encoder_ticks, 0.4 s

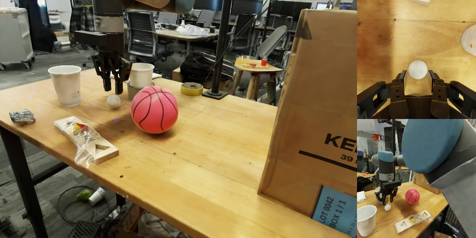R joints -177 -44 55 79 -270 0, 581 162 68, 0 0 -100, -5 100 0, 36. Camera 115 -371 312, 76 48 -44, 56 -83 6
31,1543,2678,2949,-1025,2044,36

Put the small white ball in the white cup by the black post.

31,1544,2684,2942,-1025,2046,36
